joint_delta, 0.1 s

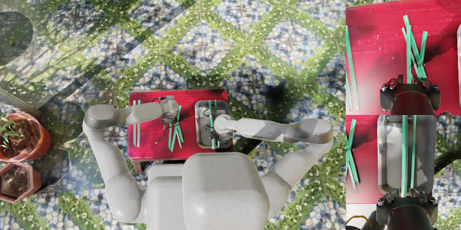R joints 13 40 -83 112 144 -20 60, 320 -171 88, -1 0 -100, 4 -100 0, 28. L joints -13 -64 84 -86 -150 23 -55, 420 84 38, 0 0 -100, -7 -100 0, 23. Camera 47 56 1433, 29 0 -96, -2 -100 -1

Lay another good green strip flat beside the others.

R500500500500500500500499 L511499485502503502493501
